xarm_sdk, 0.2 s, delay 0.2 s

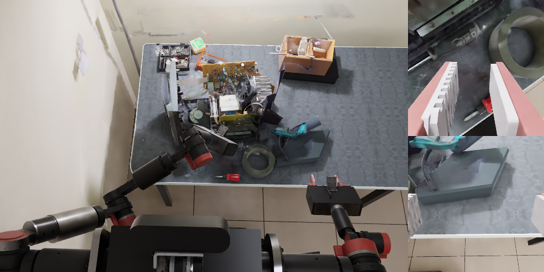R 308 -415 201, 76 -2 -65, -1 -100 2, 70. L 440 -96 172, 28 -37 -88, -52 -83 19, 19. Camera -39 -47 1383, 38 2 -92, 2 -100 -1
right.set_servo_cartesian([308.1, -415.1, 201.3, 178.1, -49.5, 0.6])
right.set_gripper_position(850)
left.set_servo_cartesian([439.8, -95.8, 171.9, 168.1, -25.3, -26.8])
left.set_gripper_position(232)

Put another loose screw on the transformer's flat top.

right.set_servo_cartesian([308.1, -415.0, 201.3, 178.0, -49.5, 0.7])
left.set_servo_cartesian([441.1, -85.5, 143.7, 181.0, -24.1, -54.4])
left.set_gripper_position(233)
